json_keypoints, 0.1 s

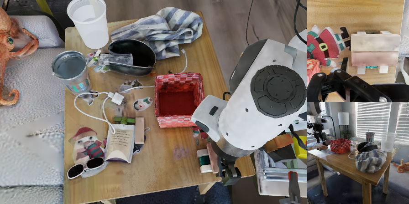R 309 257 46, 1 1 -100, -18 98 1, 88. Camera 452 415 660, 3 -45 -89, -100 -5 -1
{"arm": {"points": [307.6, 255.8, 166.4, 318.7, 203.4, 46.2, 299.6, 310.1, 46.7]}}

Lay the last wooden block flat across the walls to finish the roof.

{"arm": {"points": [331.8, 254.1, 200.2, 340.0, 200.9, 80.1, 321.7, 307.7, 80.4]}}
